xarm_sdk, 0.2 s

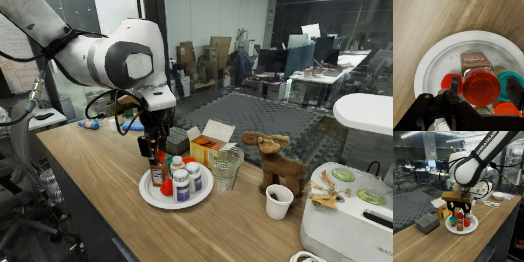R 583 69 99, 0 0 -100, 88 47 0, 58. Camera 304 -346 423, 65 61 -45, 68 -74 -2
arm.set_servo_cartesian([583.3, 69.3, 98.6, 179.8, -0.1, 118.0])
arm.set_gripper_position(597)

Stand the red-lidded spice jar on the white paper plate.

arm.set_servo_cartesian([581.6, 69.1, 119.6, 180.3, -0.1, 117.9])
arm.set_gripper_position(605)
